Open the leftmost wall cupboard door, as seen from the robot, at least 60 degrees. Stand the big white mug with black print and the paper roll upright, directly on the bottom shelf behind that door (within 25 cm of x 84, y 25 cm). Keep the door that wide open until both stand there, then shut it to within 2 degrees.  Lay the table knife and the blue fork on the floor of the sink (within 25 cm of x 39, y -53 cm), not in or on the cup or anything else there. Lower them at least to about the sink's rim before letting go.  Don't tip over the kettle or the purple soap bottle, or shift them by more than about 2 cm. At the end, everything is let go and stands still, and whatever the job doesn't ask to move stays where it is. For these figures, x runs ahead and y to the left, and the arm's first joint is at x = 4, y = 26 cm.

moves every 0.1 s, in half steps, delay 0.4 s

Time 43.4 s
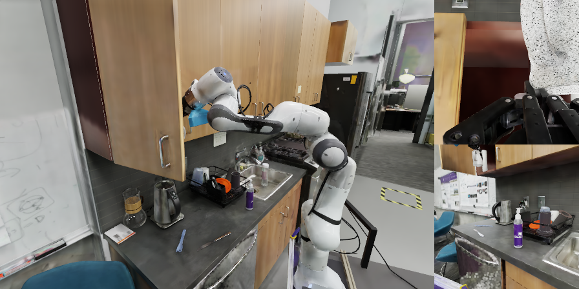C516 R448538480433554551438499421008e598557433

R506504499
R504504501
R504504501
R503504500
R504504498
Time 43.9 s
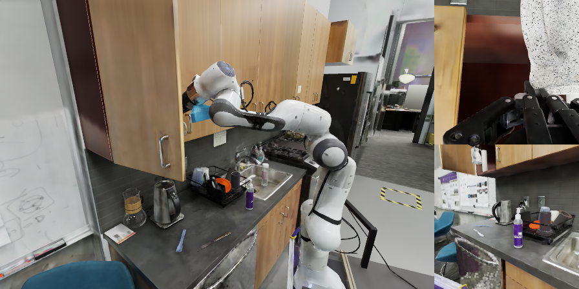C516 R449535479433554551440499420008e598557434

R504504498
R504504498
R503504500
hold
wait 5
R475502519
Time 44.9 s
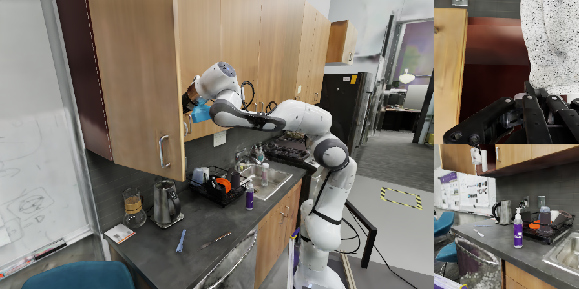C516 R450536479433554550440499420008e598557434

R451506538
R427508555
R429502549
R417498555
R412494559504498505492
R404490565504498505492
R421488553504498505492
R417490555
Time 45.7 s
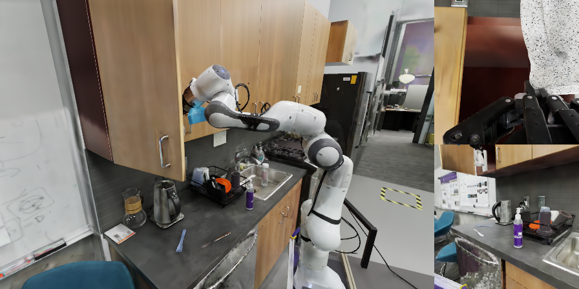C516 R444539485434555550439499421008e592557435

R412490559
R408492563
R401498570
R398504573
R415502558
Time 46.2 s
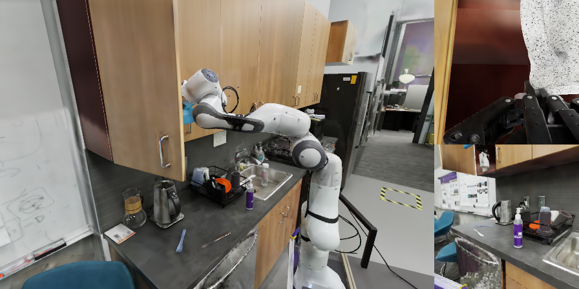C516 R433541494433555550440498420008e580561439

R421506553
R429512549501500498492
R444516540
R454520533
R467514523
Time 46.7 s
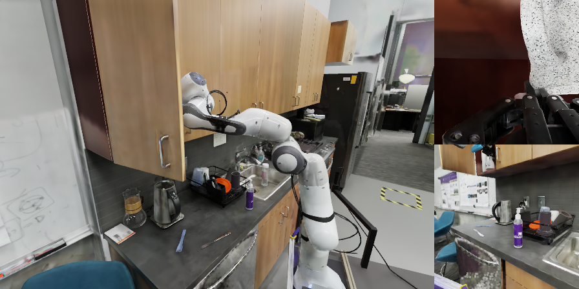C516 R421543503432554550440498420008e567566443

R479508514
R484508511500500500528
R487508510500500500528
R488508509500500500526
R488512509500500497516
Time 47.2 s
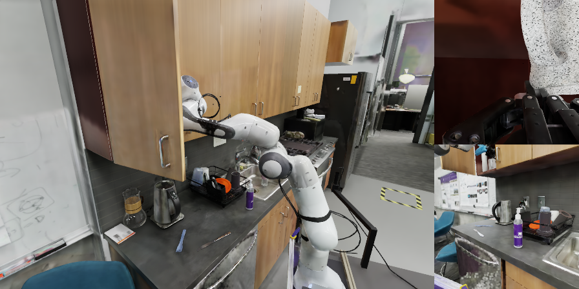C516 R414545508432554550440499420008e556573447

R491512505500500497507
R495508504
hold
hold
R504498498
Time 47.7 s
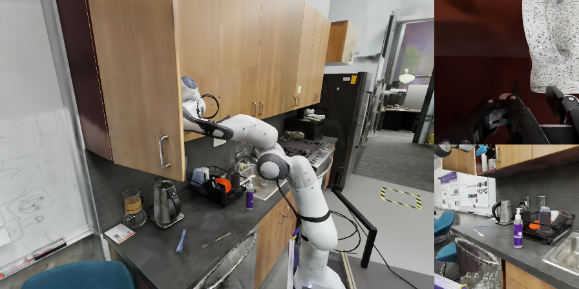C516 R413546509432553550440499420035e555575448

R504500498
hold
hold
R514480488500500503500
R526456479504500505500
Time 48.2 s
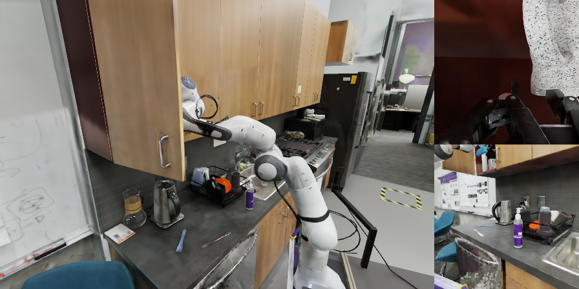C516 R412546509432554550440499420036e554576448

R547440465507500508500
R565430452508500509500
R581450441507502508500
R590474435505502504500
R593496438502504504500
R596510437502504504500
R600516436502504504500
